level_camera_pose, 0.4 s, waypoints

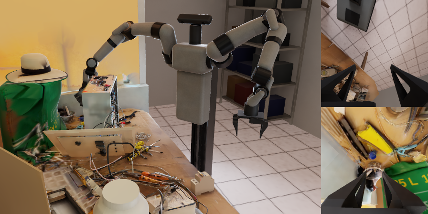R -458 605 1720, -28 96 -9, 4 -8 -100, 40. L 363 543 1160, 0 100 0, 97 0 -25, 89. Base. Camera 713, 0 34 94, 100 0 0
R386651680472596491504492400040 L591636540500600500597500475089 B500500500

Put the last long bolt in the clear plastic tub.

done
